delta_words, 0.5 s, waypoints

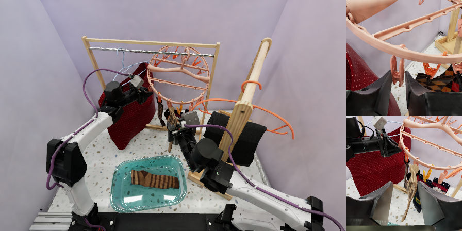R 2 432 384, -37 -19 91, 93 -2 37, 44. L -132 487 650, 74 -3 67, 66 24 -71, 24. Camera 851, -1 72 69, 100 1 0

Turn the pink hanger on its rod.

R right 0 tipleft 1 close 1 L left 29 up 20 away 5 tipaway 3 ccw 1 close 14
